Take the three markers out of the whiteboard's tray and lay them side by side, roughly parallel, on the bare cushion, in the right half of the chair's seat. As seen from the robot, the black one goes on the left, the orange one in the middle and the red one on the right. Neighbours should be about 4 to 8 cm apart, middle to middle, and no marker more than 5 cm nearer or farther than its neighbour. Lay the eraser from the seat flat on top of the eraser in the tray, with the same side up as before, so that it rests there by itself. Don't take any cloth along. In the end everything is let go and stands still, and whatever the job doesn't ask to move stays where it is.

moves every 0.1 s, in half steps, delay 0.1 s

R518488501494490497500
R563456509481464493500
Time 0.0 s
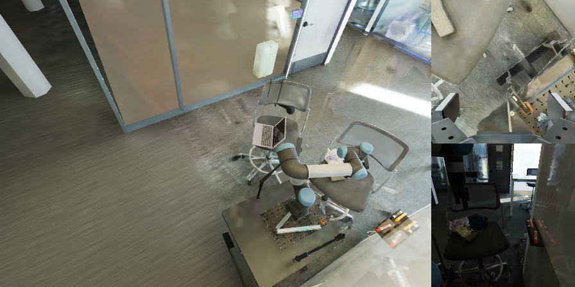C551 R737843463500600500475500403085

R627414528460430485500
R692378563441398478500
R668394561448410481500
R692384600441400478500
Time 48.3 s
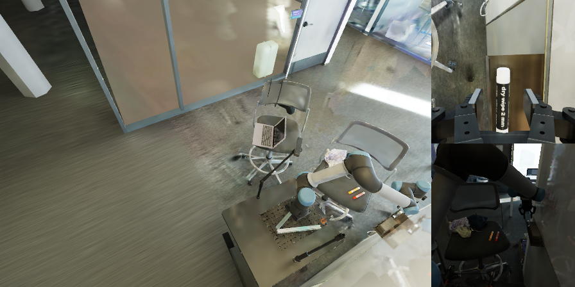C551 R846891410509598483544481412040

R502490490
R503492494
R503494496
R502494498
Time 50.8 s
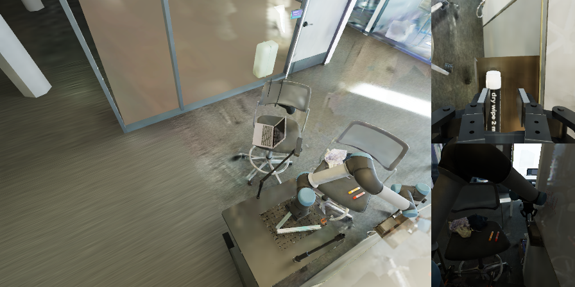C551 R848896407510598483544481412027

R496516499
R496514499
R498512500500500502491
R498506500500500502491
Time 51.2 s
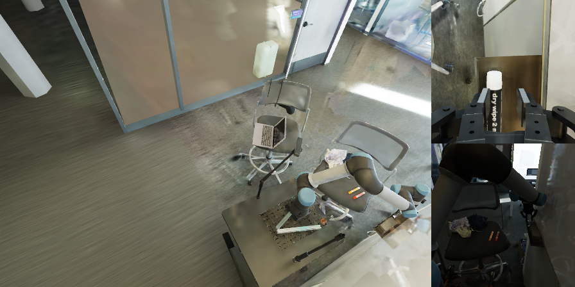C551 R847898407509598483544481412027

R500506500500500502491
R500506500
R500504500
R502504500
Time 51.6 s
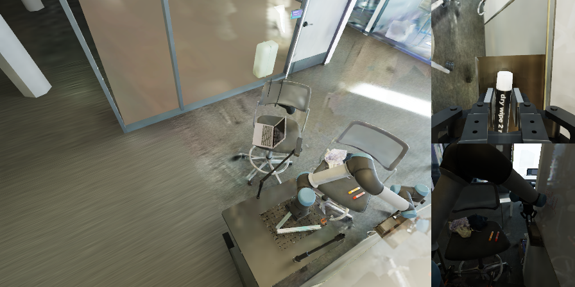C551 R847899407509598483544481412018

hold
hold
hold
hold
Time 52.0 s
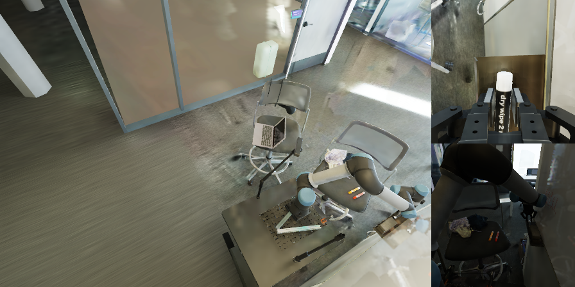C551 R847900407509598483544481412018

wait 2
R500500502500500500482
R500500502500500500482
R500500502500500500482
hold
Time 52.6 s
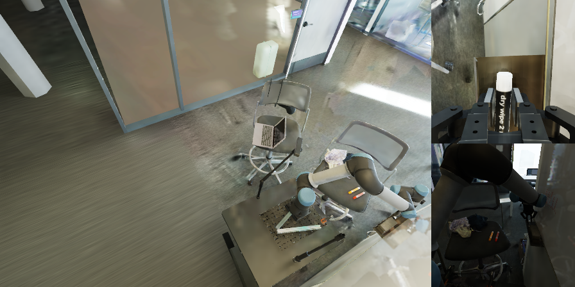C551 R847900407509598483544481412015

R500496502500500500485
R500494502500500500485
R499486504500500500485
R499480506
R497472508
R499464508
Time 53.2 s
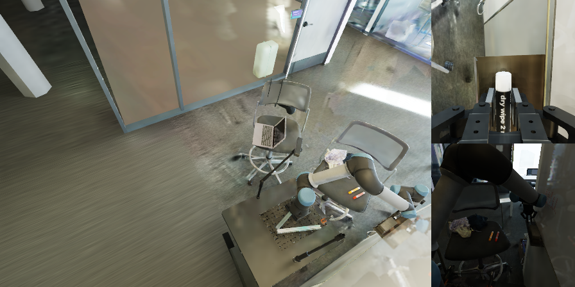C551 R847900407508598483544481412015

R498454510
R500446510
R500442512
R502438513
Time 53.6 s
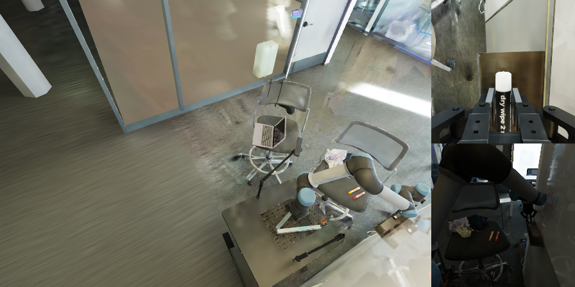C551 R846897408508598483544482412015

R502448511
R503456509
R505466507
R505472507
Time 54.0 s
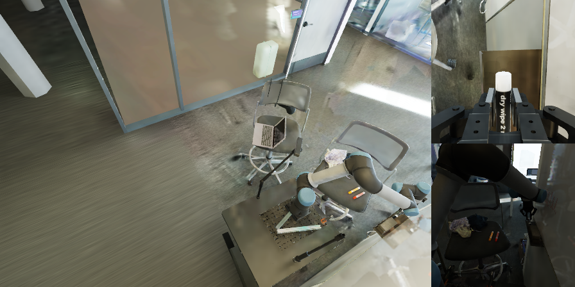C551 R846893408507598484544482412015

R505476505
R505478505
R505480505
R504486503
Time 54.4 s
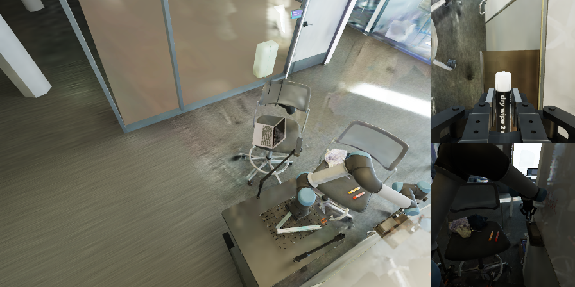C551 R846891409508598483544481412015

R502492502
hold
hold
hold
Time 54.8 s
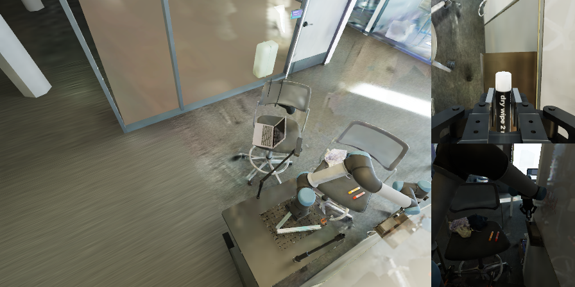C551 R846889409509598483544481412015

R500504500
R500504500
R500504500
R500504500
R500504500
R500504500
R500504500
R498516526
R488550595
R465594693500502500490
R465590681
R429626760
